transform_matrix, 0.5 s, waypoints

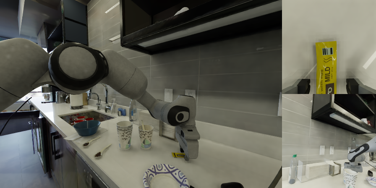R 708 -207 16, -1 0 -100, -76 -64 0, 48. Camera 170 -403 360, 74 66 -9, 67 -75 0
matrix: 0.644 -0.765 -0.008 0.708 -0.765 -0.644 0.002 -0.207 -0.007 0.005 -1.000 0.016; gripper: 0.048

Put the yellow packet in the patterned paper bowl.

matrix: 0.645 -0.764 0.004 0.711 -0.764 -0.645 0.000 -0.207 0.002 -0.003 -1.000 0.008; gripper: 0.051
